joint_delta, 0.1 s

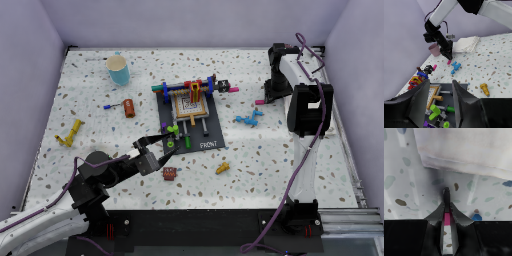R joints 1 136 115 -68 14 87, 464 -299 16, 2 -23 -97, -100 -6 -1, 9. L joints -55 33 21 20 9 24, 164 56 269, 45 -88 14, -78 -46 -42, 36. Camera -168 10 949, 48 0 -88, -1 -100 0

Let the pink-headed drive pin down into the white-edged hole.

R500490517481493495491 L507522502521510497501
